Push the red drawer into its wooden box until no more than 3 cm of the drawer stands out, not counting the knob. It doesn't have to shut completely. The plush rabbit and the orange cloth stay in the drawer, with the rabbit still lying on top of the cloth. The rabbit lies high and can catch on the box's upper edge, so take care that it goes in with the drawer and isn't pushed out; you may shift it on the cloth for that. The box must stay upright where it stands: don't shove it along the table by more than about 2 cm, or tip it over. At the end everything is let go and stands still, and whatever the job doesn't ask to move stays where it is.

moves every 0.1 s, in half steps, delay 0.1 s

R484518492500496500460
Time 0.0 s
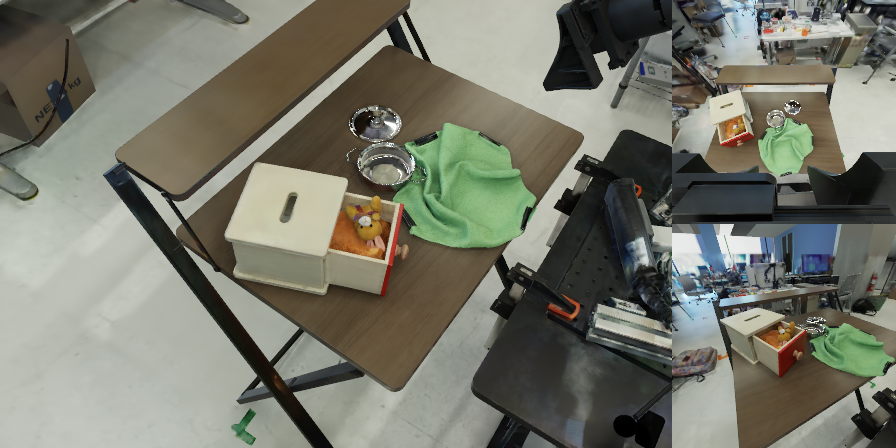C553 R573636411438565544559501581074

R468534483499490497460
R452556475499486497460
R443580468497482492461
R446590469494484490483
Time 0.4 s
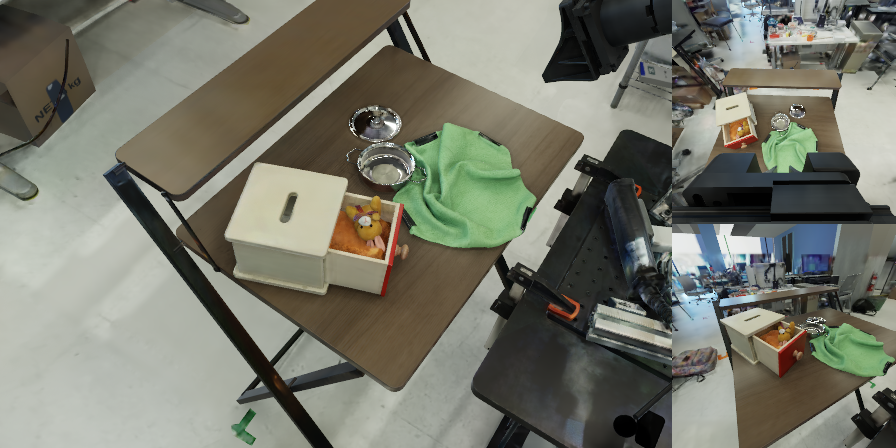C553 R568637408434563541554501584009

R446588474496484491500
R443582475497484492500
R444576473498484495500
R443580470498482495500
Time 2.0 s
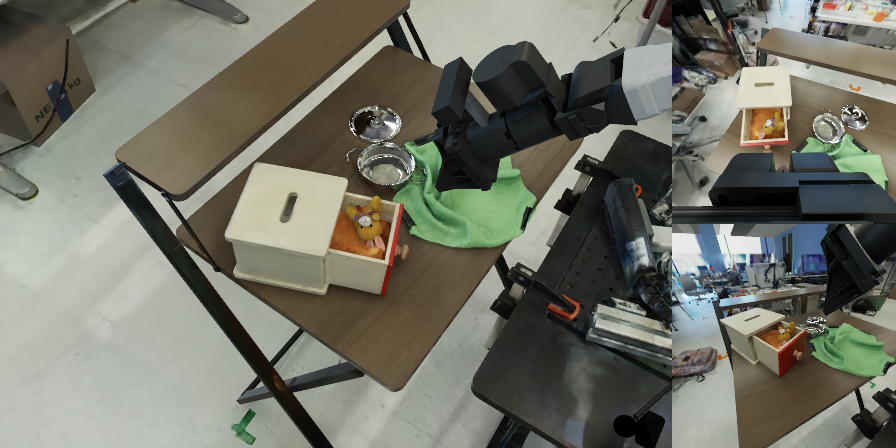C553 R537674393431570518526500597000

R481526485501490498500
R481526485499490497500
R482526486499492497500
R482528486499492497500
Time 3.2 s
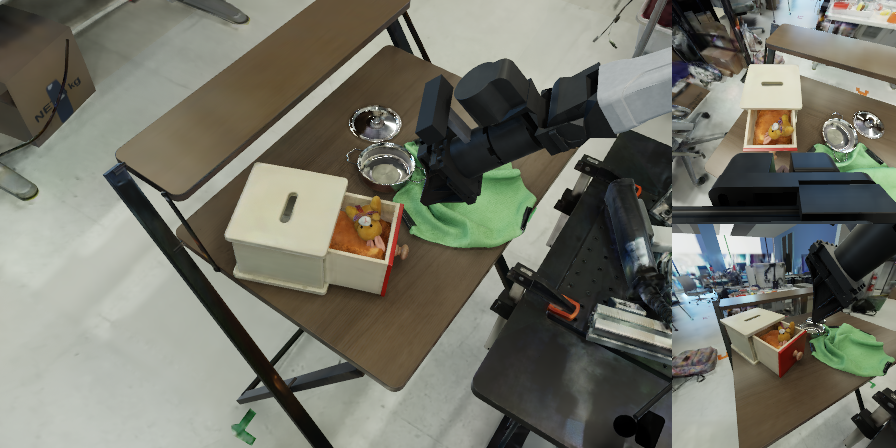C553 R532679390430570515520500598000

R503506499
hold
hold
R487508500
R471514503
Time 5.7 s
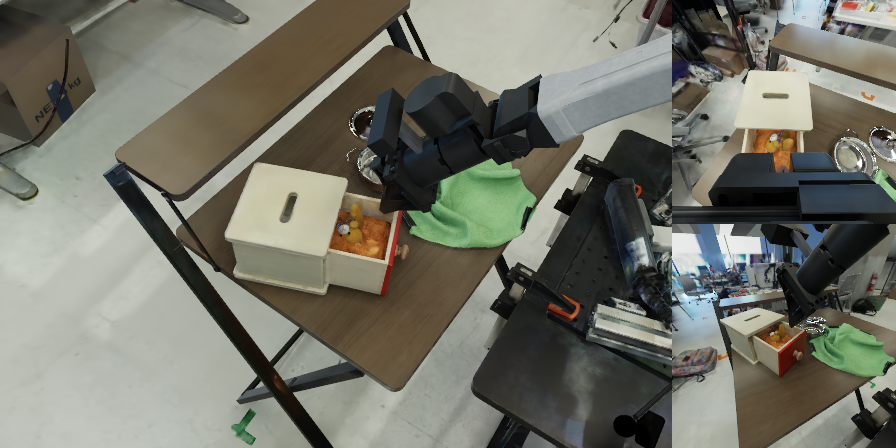C553 R519684391430570513518499598000

R539488495497502496500
R539486495
R538482497
R538480497
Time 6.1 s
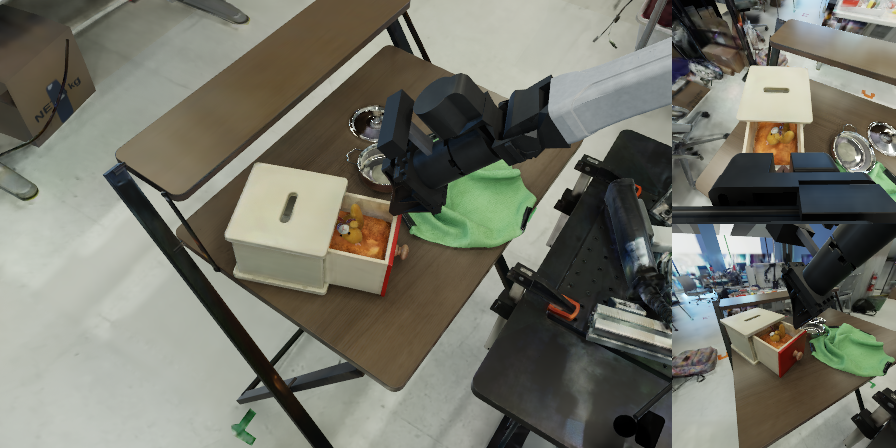C553 R522684390431571513517499598000

R532482499
R525486500
R521488500
R521490500
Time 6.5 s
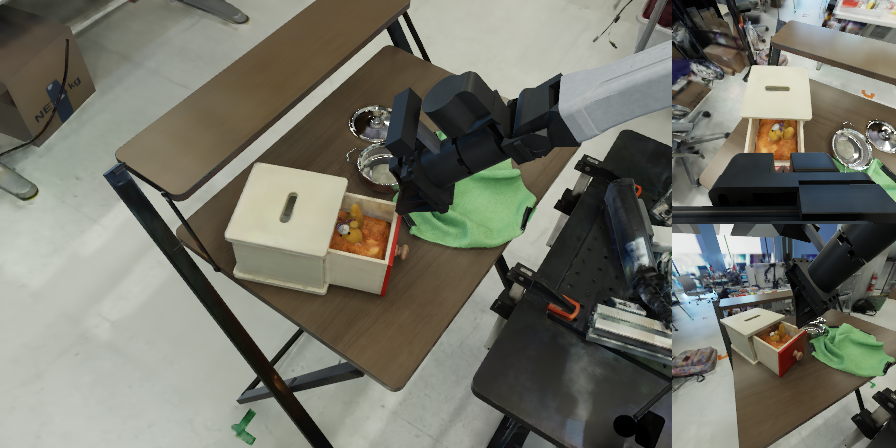C553 R524683390430571513517500598000

R521490500
R520490501
R516490499
R511492501
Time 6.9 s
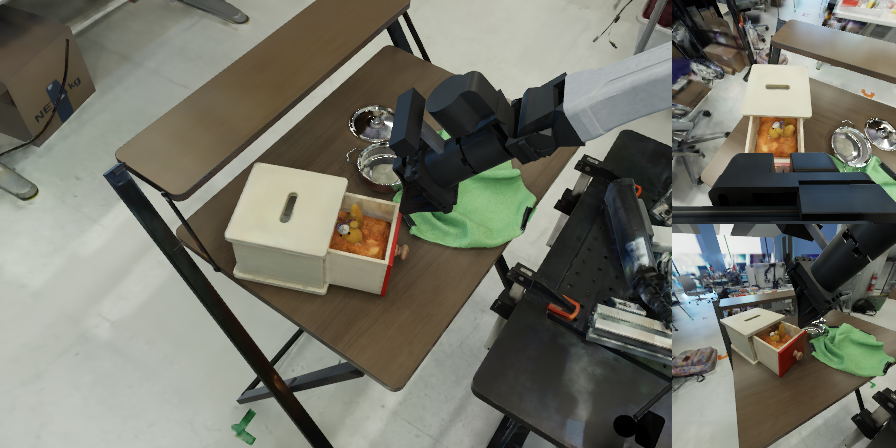C553 R525682389430571512517500598000

R508500502
R506504501
R505506503
R504504502
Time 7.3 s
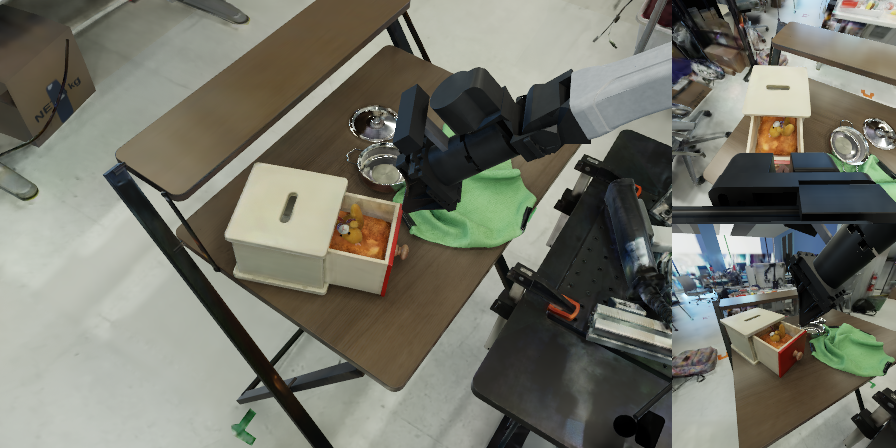C553 R526681389431571512517500598000

hold
hold
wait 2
R509512491
R519522481500502500500
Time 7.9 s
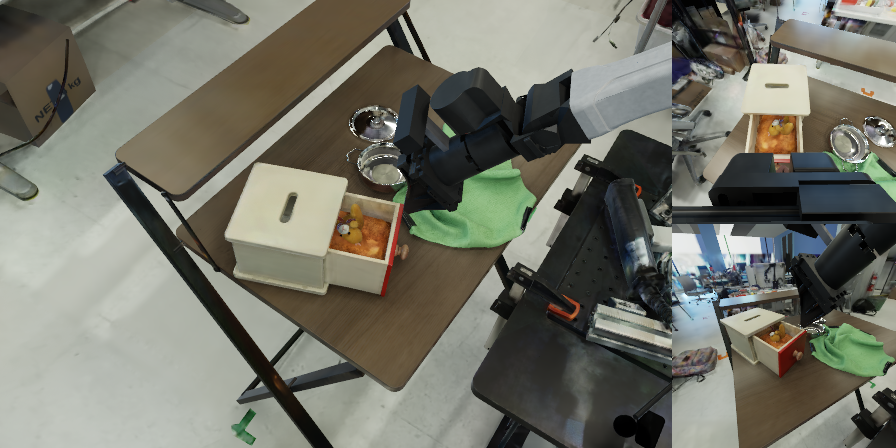C553 R527682389431571512518500598000

R515546481
R499556488503502504500
R463544497504502509500
R442542503506500510500
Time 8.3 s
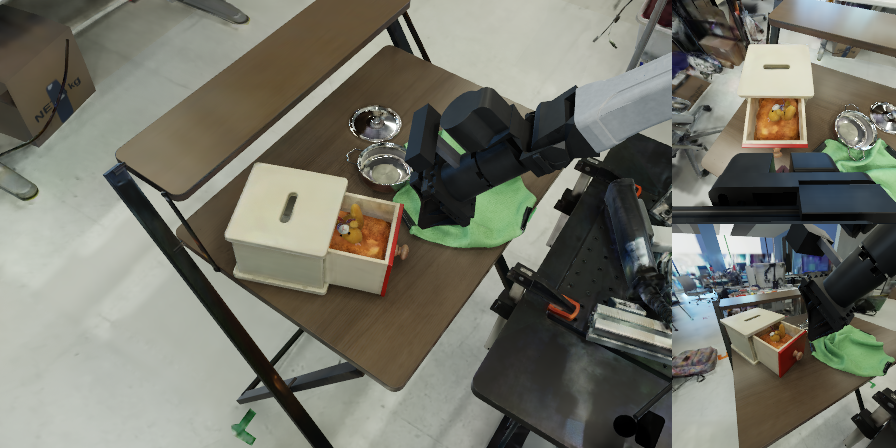C553 R532689387433574512519502598000

R428532507505500507500
R419512512505500507500
R408490515506500510500
R411486514504500509500
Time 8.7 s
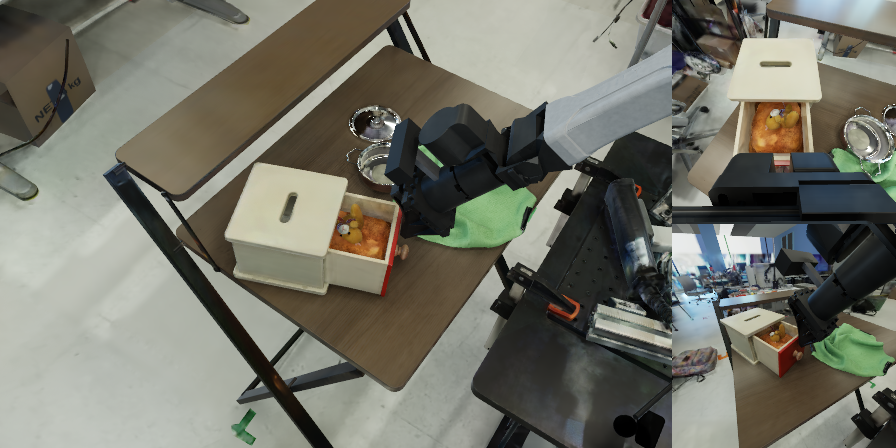C553 R525695388433573512519501598000

R417492511504500505500
R421500508
R427504507
R431508507
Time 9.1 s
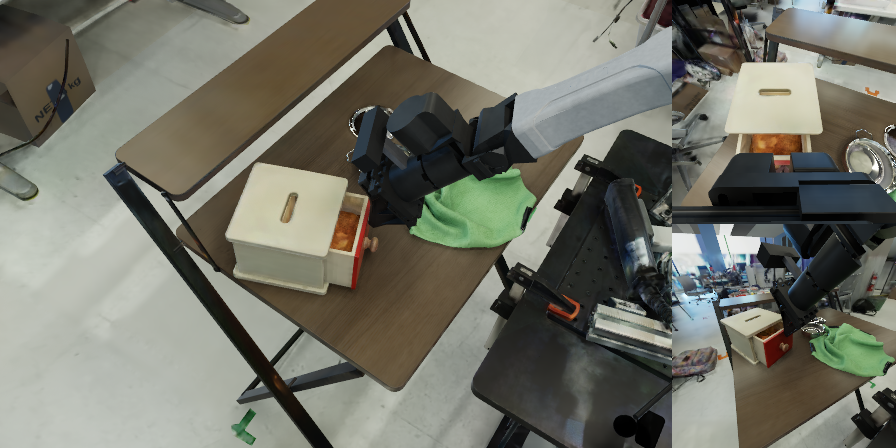C553 R513692391431571513519501598000

R449510503
R464514499
R497504492
R520494488
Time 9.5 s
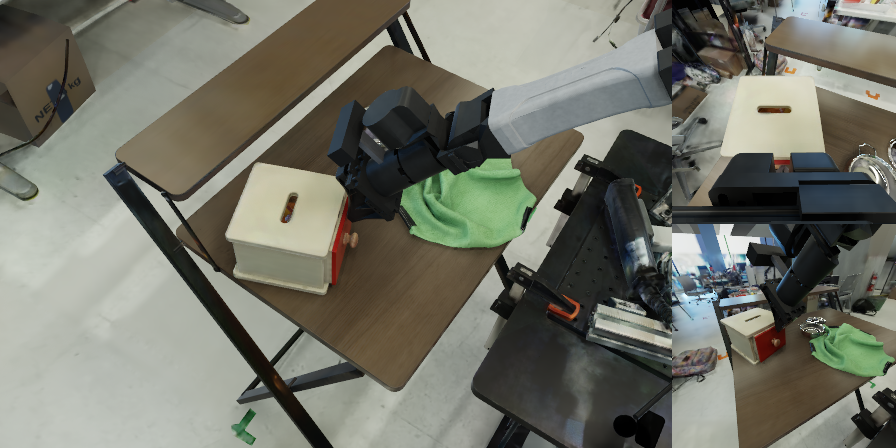C553 R507691393431571513519501598000

R548464482503500499540
R568428479503500499540
R555404481504500505540
R534400486504500509540
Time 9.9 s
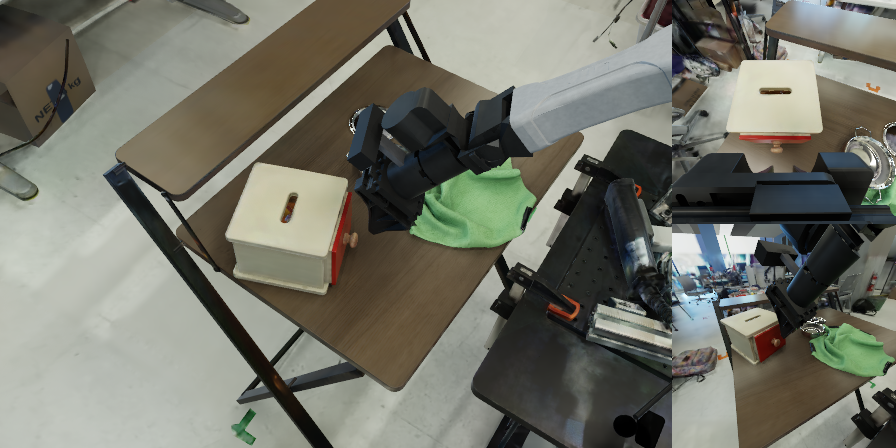C553 R516688390434574512519501598038

R516440490503500506527
R514488491501500498517
R511518492500500491500
R511524492500500491500
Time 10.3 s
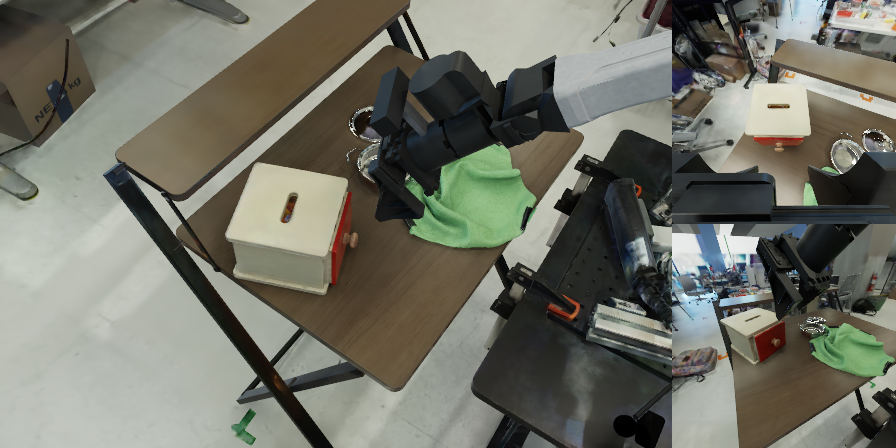C553 R518675390429569513519501598075

R505518494501500494500
R503516495
R503514495
R502514496
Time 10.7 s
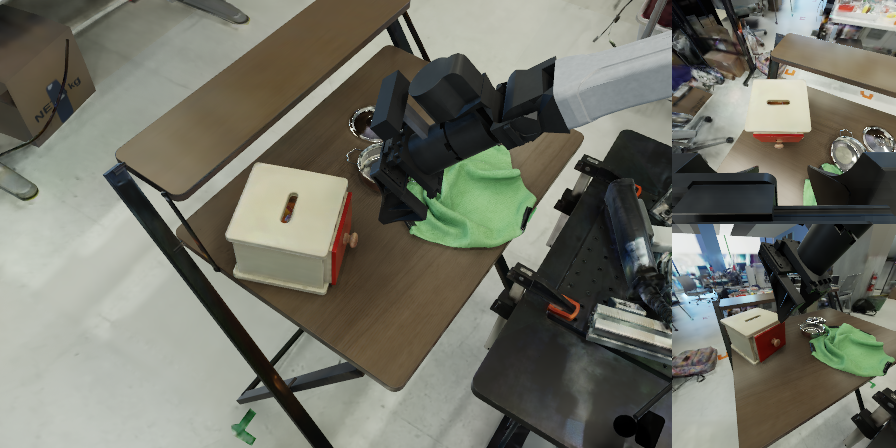C553 R519676389430570513520501598074

R501512498
R500510500
R500510500
R500508500
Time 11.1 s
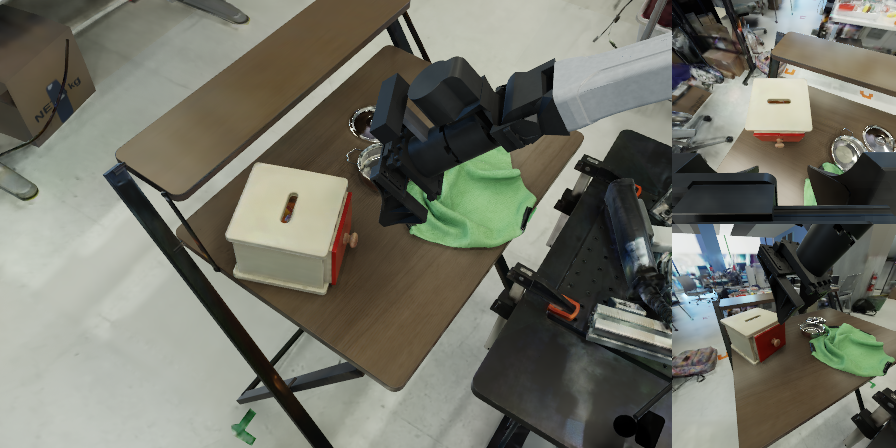C553 R519677389431571514520500598074

R500504500
hold
hold
hold
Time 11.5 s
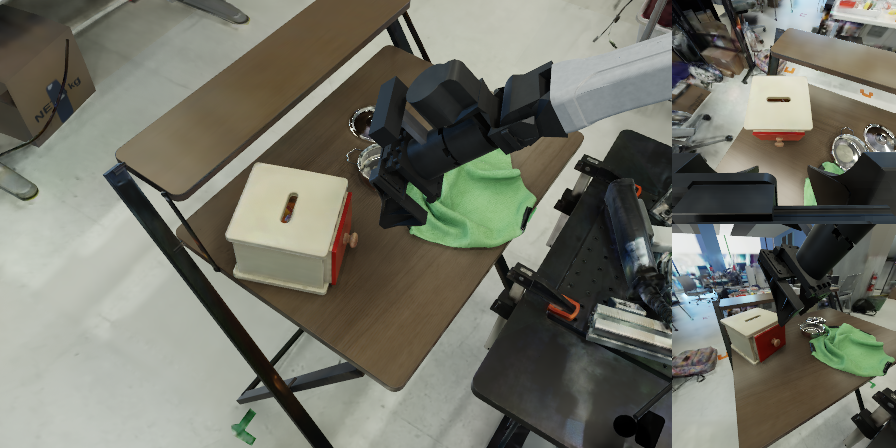C553 R519678389431571514520500598074

hold
hold
hold
hold
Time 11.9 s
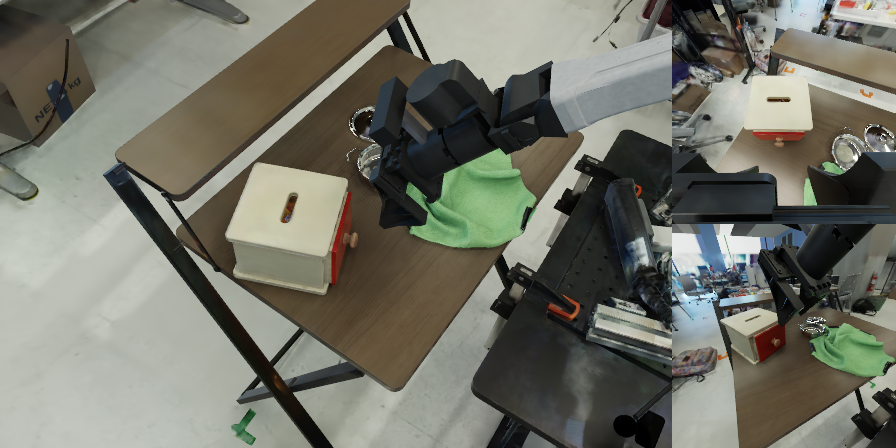C553 R519678389431571514520500598074

hold
hold
hold
hold
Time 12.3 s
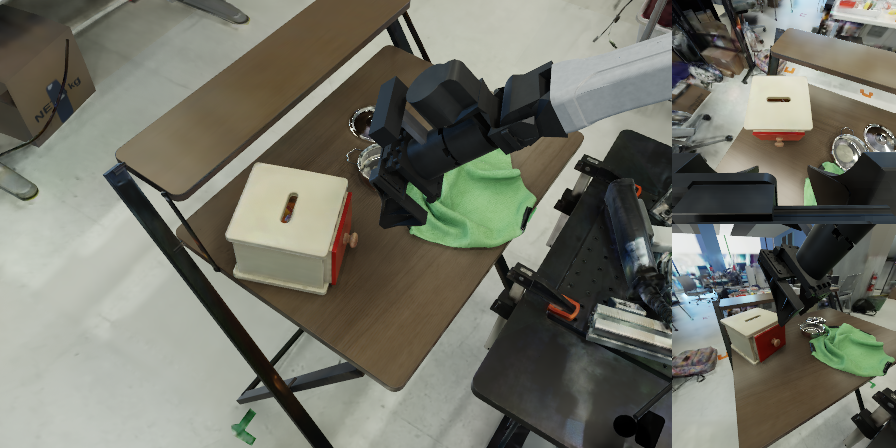C553 R519678389431571514520500598074

hold
hold
hold
hold
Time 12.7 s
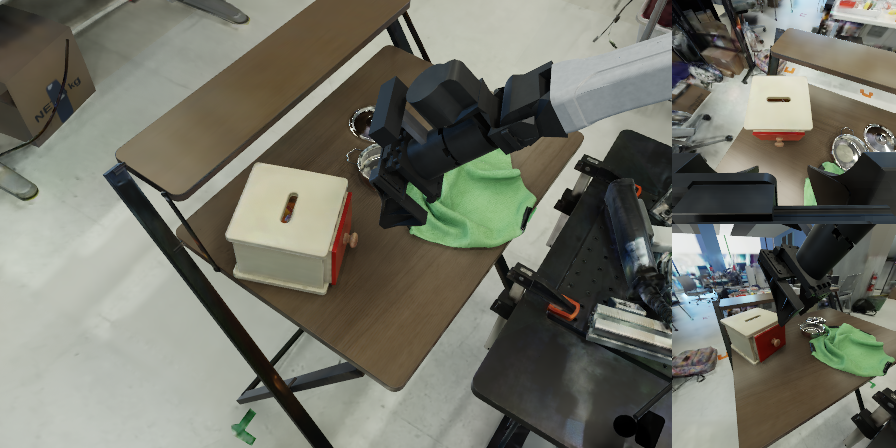C553 R519678389431571514520500598074

done
